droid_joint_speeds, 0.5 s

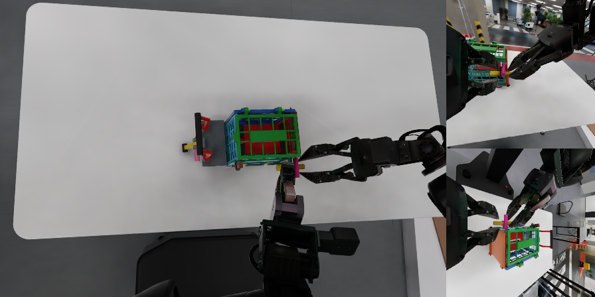R joints -24 -57 37 -112 -18 23 62, 371 -127 134, -4 70 -71, 100 5 -1, 26. L joints -13 11 -76 -117 -94 69 -63, 363 -79 133, 69 -26 -67, -70 -4 -71, 29. Camera 300 194 843, 15 -18 -97, -3 -98 18

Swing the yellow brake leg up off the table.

[0.01, -0.09, -0.06, -0.03, -0.07, -0.02, 0.03, 0.72, -0.02, 0.29, 0.00, -0.30, 0.17, -0.14, 0.03, 0.69]
